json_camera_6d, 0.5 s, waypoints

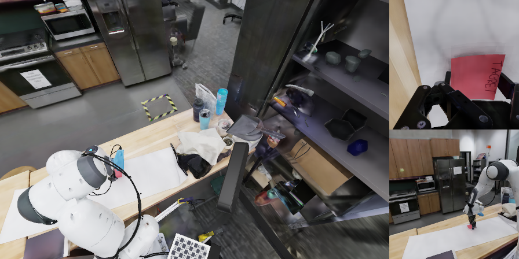R -530 298 1122, -1 56 83, 23 80 -55, 70. Camera 1116, 0 -57 -82
{"arm": {"position": [-0.530, 0.298, 1.122], "rotation": [0.974, -0.183, 0.137, 0.228, 0.805, -0.548], "gripper": 0.070}}

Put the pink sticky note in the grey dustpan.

{"arm": {"position": [-0.524, 0.295, 1.106], "rotation": [0.973, -0.193, 0.130, 0.232, 0.798, -0.556], "gripper": 0.060}}
